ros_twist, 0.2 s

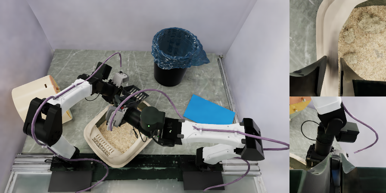R 169 85 351, 60 80 -1, 55 -40 73, 11. L 296 114 113, 24 -50 -83, -73 -65 18, 21. Camera -182 -1 965, 51 -3 -86, -1 -100 3

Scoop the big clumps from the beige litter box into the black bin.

right_twist: {linear: {x: -0.087, y: 0.044, z: -0.072}, angular: {x: -0.09, y: 0.00, z: 0.12}}
right_gripper: {position: 0.000}
left_twist: {linear: {x: 0.000, y: 0.000, z: 0.000}, angular: {x: 0.00, y: 0.00, z: 0.00}}
left_gripper: {position: 0.012}
